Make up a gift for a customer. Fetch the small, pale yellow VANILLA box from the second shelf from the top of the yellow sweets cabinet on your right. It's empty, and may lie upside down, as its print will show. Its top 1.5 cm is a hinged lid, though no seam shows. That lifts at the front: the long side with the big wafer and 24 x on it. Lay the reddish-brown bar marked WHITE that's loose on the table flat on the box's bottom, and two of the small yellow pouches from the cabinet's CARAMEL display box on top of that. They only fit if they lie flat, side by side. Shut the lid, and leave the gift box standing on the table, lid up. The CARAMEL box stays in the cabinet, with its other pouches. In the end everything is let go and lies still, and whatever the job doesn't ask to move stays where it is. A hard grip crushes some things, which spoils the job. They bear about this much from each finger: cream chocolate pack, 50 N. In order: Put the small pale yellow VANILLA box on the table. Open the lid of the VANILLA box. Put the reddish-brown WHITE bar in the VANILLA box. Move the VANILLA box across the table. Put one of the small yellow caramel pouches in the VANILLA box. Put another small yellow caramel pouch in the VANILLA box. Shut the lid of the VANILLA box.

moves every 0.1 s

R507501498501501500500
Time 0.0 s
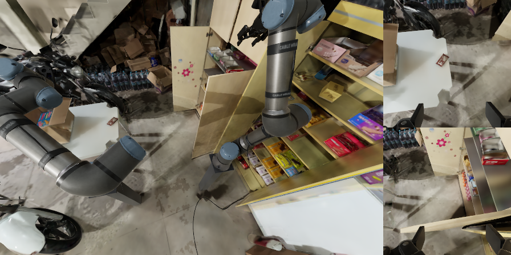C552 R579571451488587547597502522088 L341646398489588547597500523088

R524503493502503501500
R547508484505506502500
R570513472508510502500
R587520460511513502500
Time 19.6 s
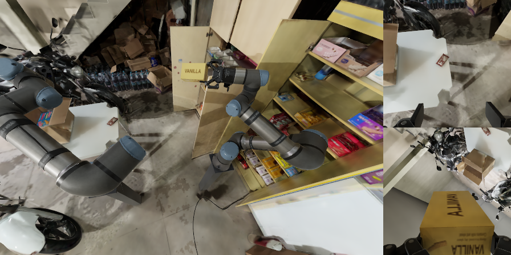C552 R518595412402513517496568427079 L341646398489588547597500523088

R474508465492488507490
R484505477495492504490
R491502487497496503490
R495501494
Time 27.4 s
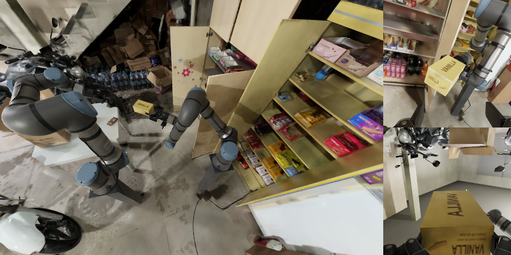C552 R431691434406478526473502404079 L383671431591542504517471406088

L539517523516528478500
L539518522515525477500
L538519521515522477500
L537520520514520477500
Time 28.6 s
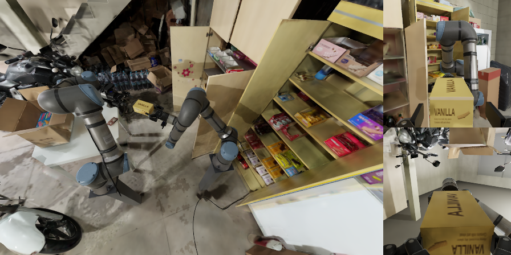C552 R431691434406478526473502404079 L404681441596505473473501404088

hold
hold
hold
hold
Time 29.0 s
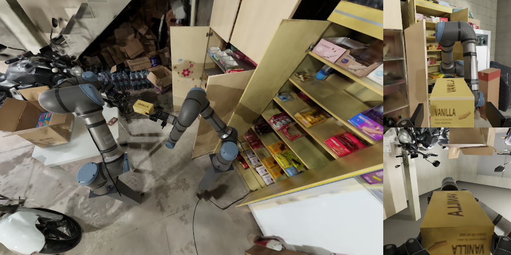C552 R431691434406478526473502404079 L404682442596504473473501404088

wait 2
L515500497
L542502489501501500500
L556503485
L550502486
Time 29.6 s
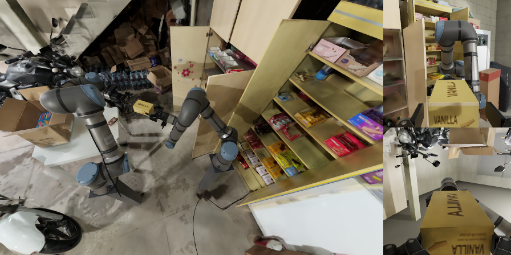C552 R431691434406478526473502404079 L411682440596504472472501404088

L536502489
L521501494
L511500497
L505500498
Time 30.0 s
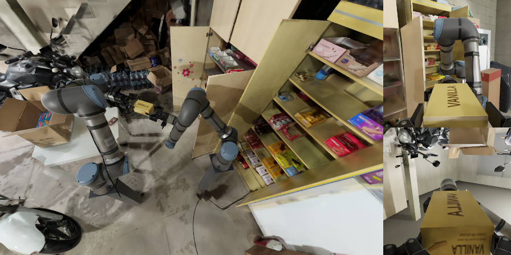C552 R431691434406478526473502404079 L418683438596504472472502404088

L503499499
hold
hold
hold
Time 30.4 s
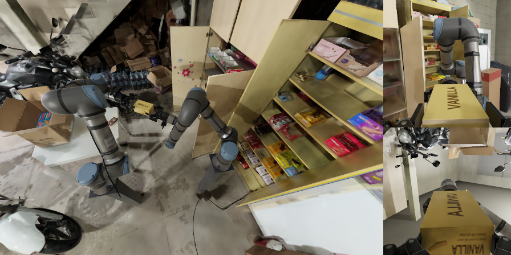C552 R431691434406478526473502404079 L418683438596504472472502404088

L499500500500500499474
L499500500500500499474
L499500500500500499474
hold
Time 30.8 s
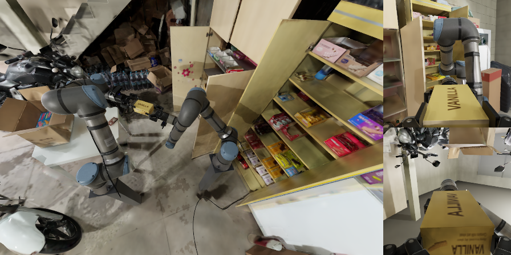C552 R431691434406478526473502404079 L418682438596504472472503404080

L499501500500500500481
L499501500500500500481
L500498502492500502481
L500495503485500505490
L501493504477499507490
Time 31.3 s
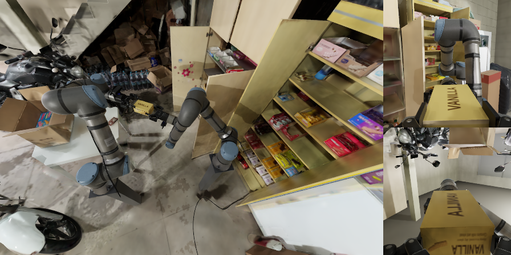C552 R431691434406479526473502404079 L418682438596503472472497404080

L502491505473499508490
L502490506470499509490
L503490507469499509490
L503490508468499509490
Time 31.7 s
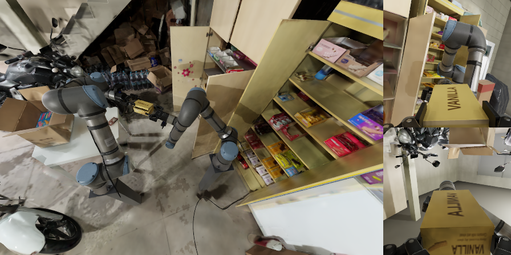C552 R431691434406479526473502404079 L419680439596503472474473407080

L503491508468499510490
L503491509468499510490
L503492509468499510490
L504492510468499510490
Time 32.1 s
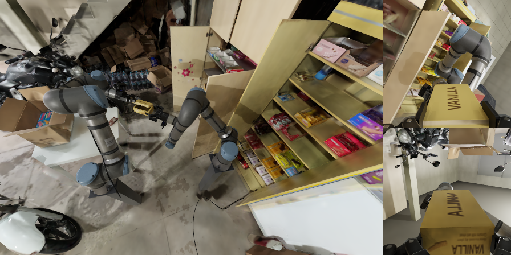C552 R431691434406479526473502404079 L419678441596504472478447418080

L504493510468498510490
L504494511468498509490
L504495511468498509490
L504496511468499509490
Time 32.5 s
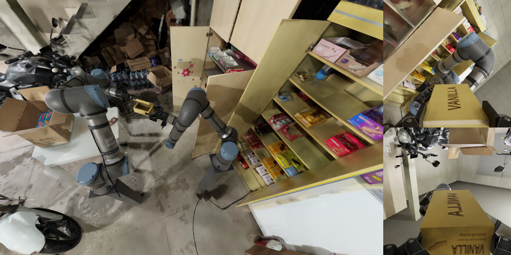C552 R431691434406479526473502404079 L420676444596504472484426435080

L504496512468499509490
L504497512468499510490
L504498512468499510490
L504498509475499508490
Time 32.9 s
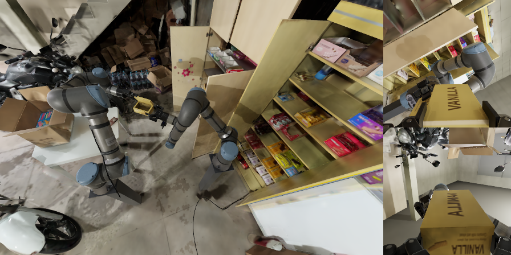C552 R431691434406479526473502404079 L421676447596504472491410457080

L503499508477499507490
L503500508478499506490
L503500507480499506490
L503500507480499506490
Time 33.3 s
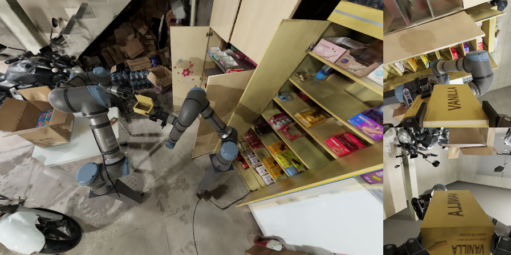C552 R431691434406478526473502404079 L421676448596504472496404474080

L503500507481499506490
L503501507482499505490
L502501506484499505490
L502501505485499504490
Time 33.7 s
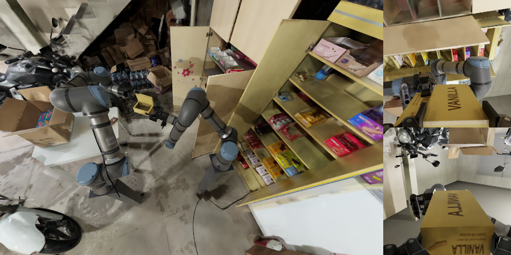C552 R431691434406478526473502404079 L422676450596504472500401489080

L502501505486500504490
L502501504487500504490
L502501504488500504490
L502501504489500504490
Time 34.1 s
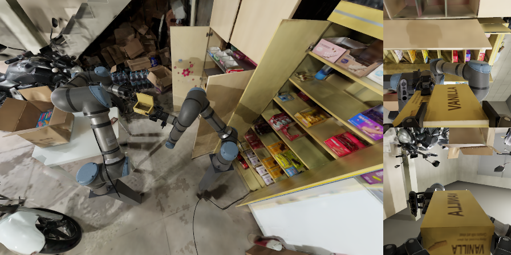C552 R431691434406478526473502404079 L422676451596504472504400500080

L502501503490500503490
L502501503490499503490
L502501503490499503490
L502501504490499503490
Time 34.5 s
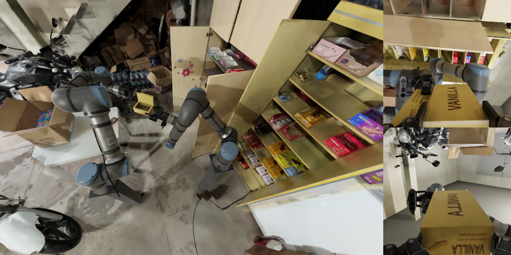C552 R431691434406478526473502404079 L422677452596504472506401508080

L502501504489500503490
L502501504489500503490
L502501504489500503490
L502501502492500503490
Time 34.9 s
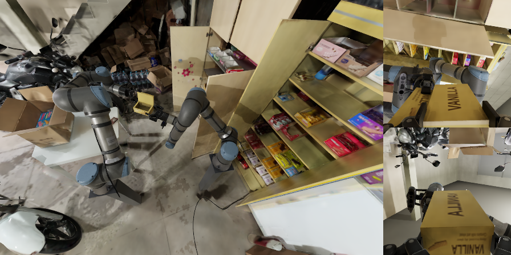C552 R431691434406478526473502404079 L423677453596503472508402517080

L501500501494500502490
L501500501497500501490
hold
L501500500499500500514
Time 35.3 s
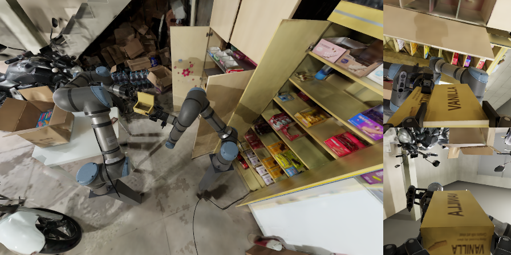C552 R431691434406478526473502404079 L423678453596503472510403520080

L500499500500500500508
L500499500500500500508
L500499500500500500508
L500499500500500500507
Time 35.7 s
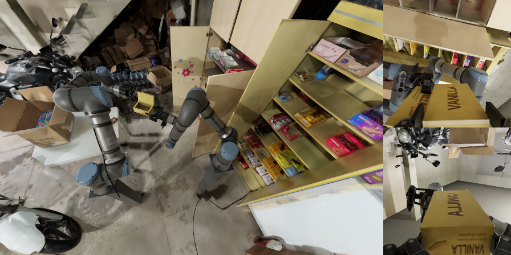C552 R431691434406478526473502404079 L423677453596503471509403521088

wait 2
L491500503
L473499509
L463499511
L467500510
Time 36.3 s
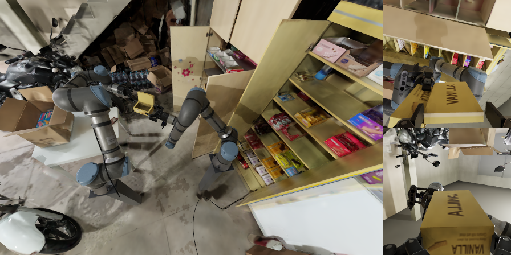C552 R431691434406478526473502404079 L418677455596503472510403520088

L476500507
L486500504
L493500502
L497500501
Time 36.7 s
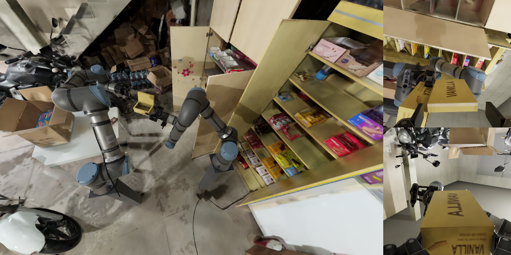C552 R431691434406478526473502404079 L413677456596503472510403520088

hold
L502501499
L503501499
L503501499
L503500499
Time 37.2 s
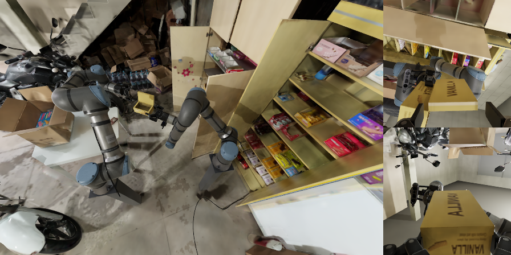C552 R431691434406478526473502404079 L413677456596503472509403521088

L502500499
L501499500
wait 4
L499501500
L497506499501501501500
L493514499503502503500
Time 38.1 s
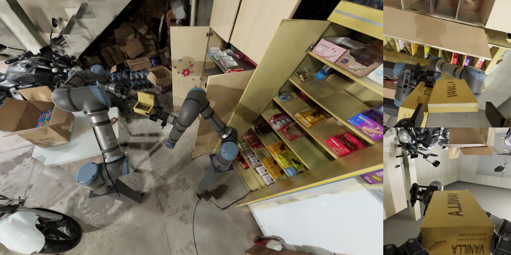C552 R431691434406479526473502404079 L413677456596504471510403520088

L489524498505503504500
L483535498507505506500
L478546497509506508500
L472557498511508510500
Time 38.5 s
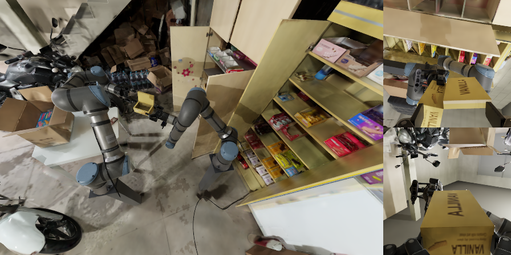C552 R431691434406478526473502404079 L410684456594510468515402514088

L466568498513509512500
L460577500514510514500
L455585501515510517500
L449592504516510519500
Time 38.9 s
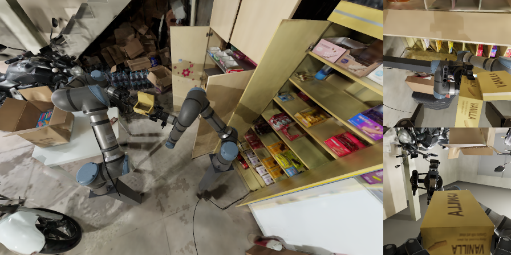C552 R431691434406478526473502404079 L401701455590525463527404500088

L443598507517510521500
L437602510517510524500
L431605513518509526500
L426605517518508528500
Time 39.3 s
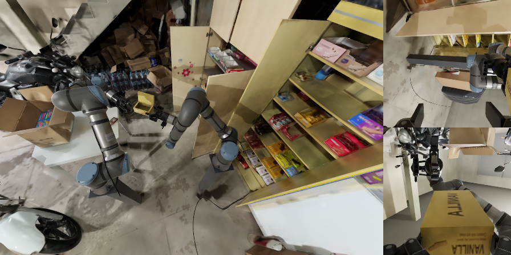C552 R431691434406478526473502404079 L387724458580547461544412483088

L421604520518507530500
L416601523518506531500
L413596525517504532500
L410590527517502533500
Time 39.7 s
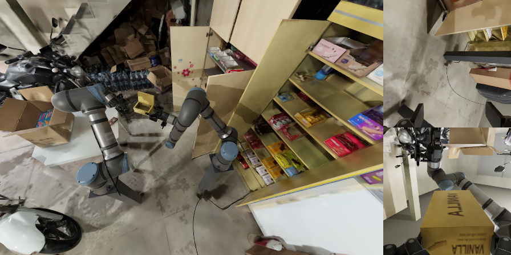C552 R431691434406478526473502404079 L368748463562571467563429468088

L409583528517501533500
L409575529516499533500
L410566528516498532500
L412557527515496531500
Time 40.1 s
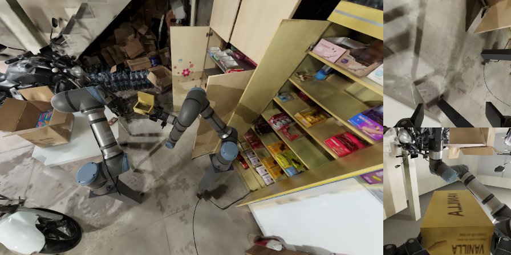C552 R431691434406478526473502404079 L346766471540589478579454459088

L415549525514495529500
L420541522513495528500
L426533519512494526500
L434526516511494523500
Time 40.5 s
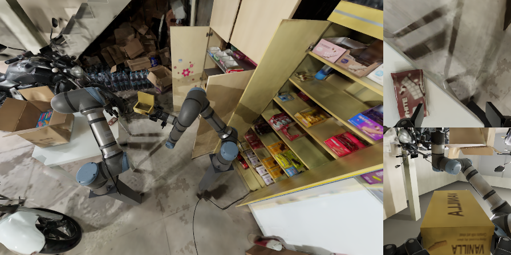C552 R431691434406478526473502404079 L327776477519598490589479459088

L442521512509494520500
L451516509508495517500
L462512506506496513500
L473509504504497509500
